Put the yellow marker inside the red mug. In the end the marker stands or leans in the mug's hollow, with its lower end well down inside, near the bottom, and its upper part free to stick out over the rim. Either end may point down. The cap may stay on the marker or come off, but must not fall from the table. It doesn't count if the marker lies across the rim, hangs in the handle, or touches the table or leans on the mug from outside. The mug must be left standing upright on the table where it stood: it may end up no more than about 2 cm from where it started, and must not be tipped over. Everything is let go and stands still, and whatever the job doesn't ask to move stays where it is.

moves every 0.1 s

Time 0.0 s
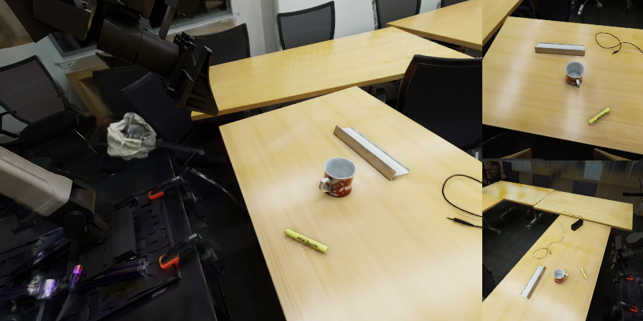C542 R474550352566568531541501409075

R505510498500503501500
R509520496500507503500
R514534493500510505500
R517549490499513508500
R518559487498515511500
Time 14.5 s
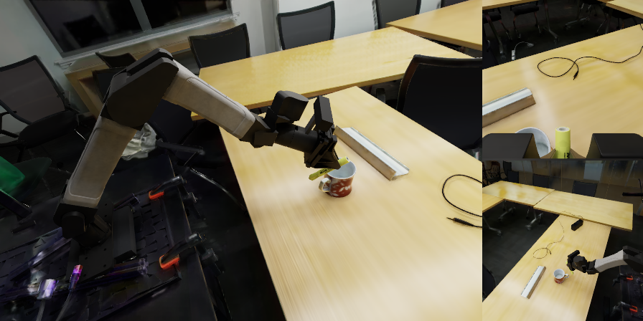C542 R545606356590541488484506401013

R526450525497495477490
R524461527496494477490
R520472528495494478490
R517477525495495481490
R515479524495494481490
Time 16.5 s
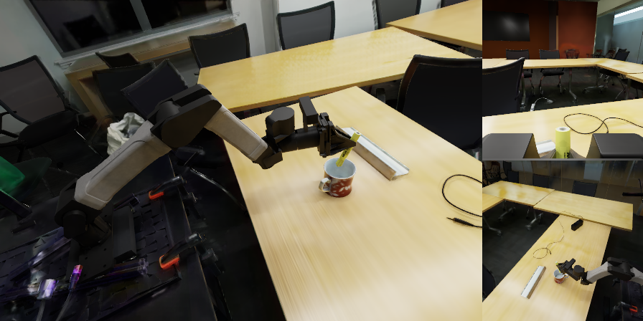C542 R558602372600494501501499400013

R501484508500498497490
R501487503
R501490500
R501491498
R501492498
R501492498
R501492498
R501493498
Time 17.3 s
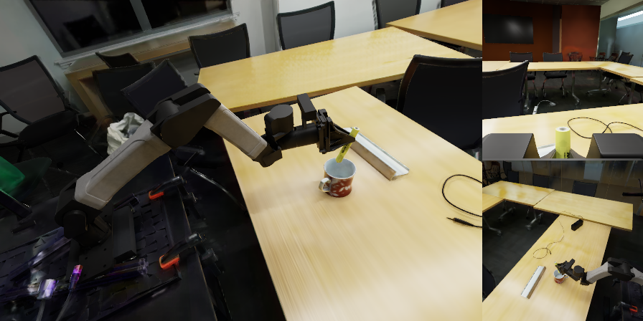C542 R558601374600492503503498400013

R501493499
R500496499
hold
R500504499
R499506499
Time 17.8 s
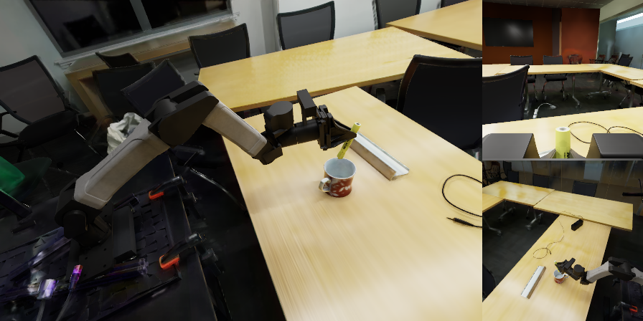C542 R559598374599491503503499400013

R499506499
R499506499
R499506499
R499506499
R499506499
R499506499
R501513499
R503521499500500503490
R505535499500500505490
R507548500500499507490
R506560499500499509490
R503570498499499511490
R501568497499499511490
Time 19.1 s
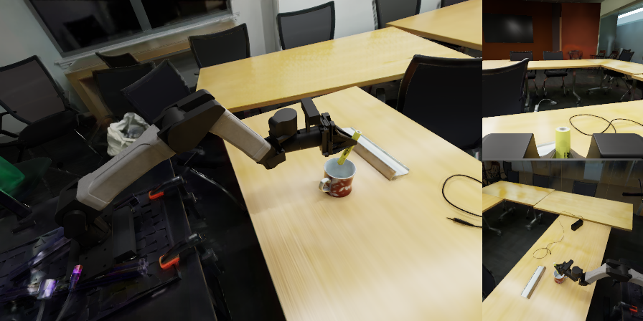C542 R561607375600495503503499400013

R501560497499499509490
R501550498500499507490
R501543498500499506490
R500538498500499506490
R500536498500499505490
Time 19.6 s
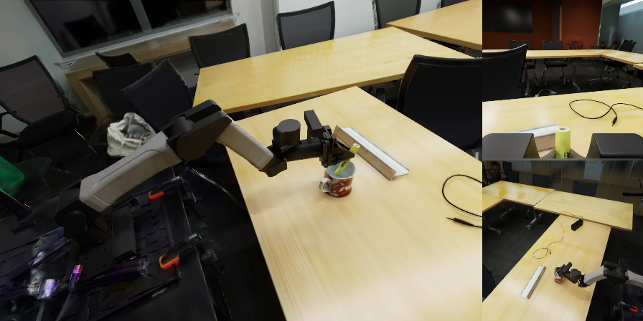C542 R561617374600500503503499400013

R499531498500499505523
R499528497500499504523
R497517497500499505527
R495508497500499506506
R485494496500499508512
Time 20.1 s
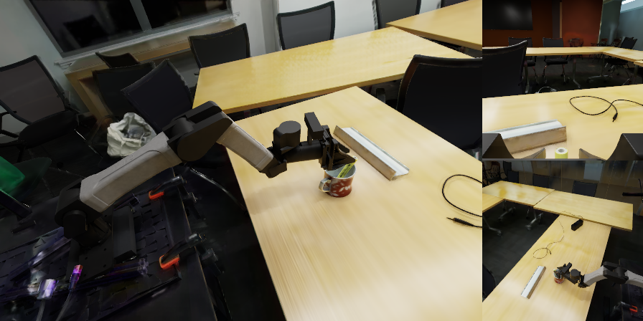C542 R559620374600504503504498400043

R478477496500499509511
R477460499501499506511
R479451503503499502500
R482463503503500501506
R482484504502500502500
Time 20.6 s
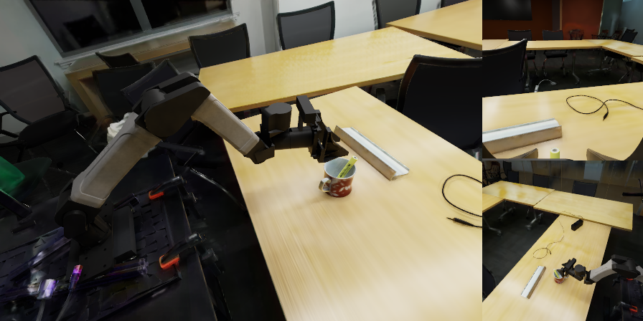C542 R551605372600509504504499400058

R487504504501500504500
R491513502500500504500
R495511500500501503500
R497507500
R497507500
R497507500
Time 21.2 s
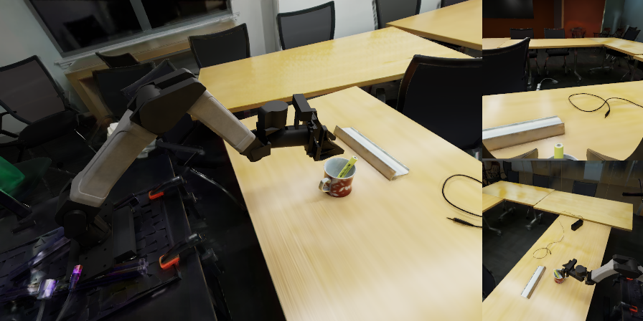C542 R549605373599511505505499400058

R497507500
R497507500
R498505500
R499504500
R500503500
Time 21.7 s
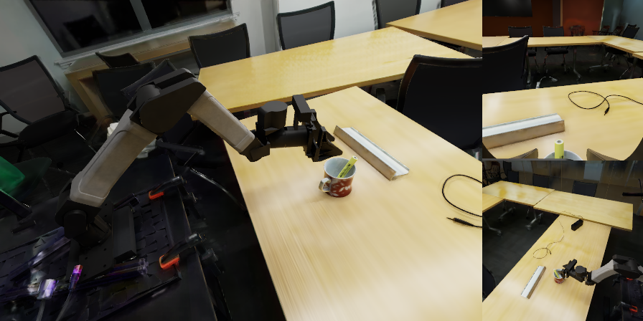C542 R549606373599512504504499400058

R500502499
R500502499
hold
hold
hold
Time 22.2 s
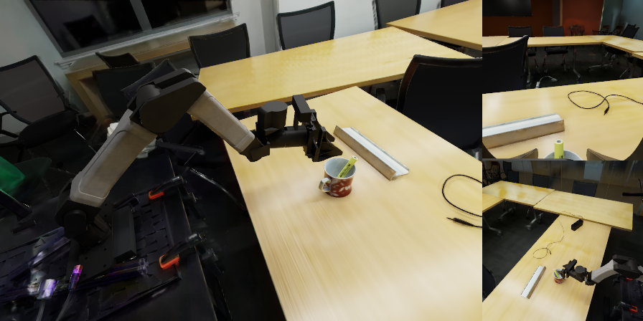C542 R549606373599512504504499400058

hold
hold
hold
hold
hold
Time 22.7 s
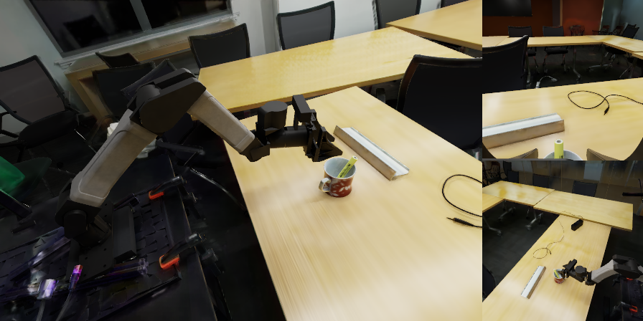C542 R549606373599512504504499400058

done
